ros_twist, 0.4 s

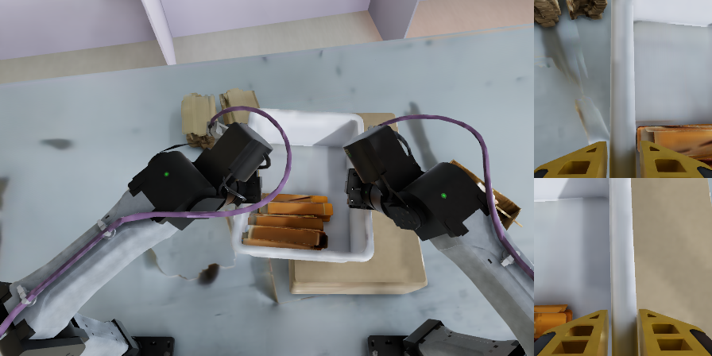R 281 -176 273, 53 -1 -85, -9 -99 -4, 15. L 292 50 276, 52 -18 -83, -7 -98 17, 15. Camera 3 -1 858, 45 1 -89, 0 -100 -1

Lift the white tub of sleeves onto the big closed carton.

right_twist: {linear: {x: 0.019, y: -0.130, z: -0.001}, angular: {x: 0.01, y: 0.01, z: 0.04}}
right_gripper: {position: 0.000}
left_twist: {linear: {x: 0.008, y: -0.129, z: -0.003}, angular: {x: 0.02, y: 0.01, z: 0.04}}
left_gripper: {position: 0.000}
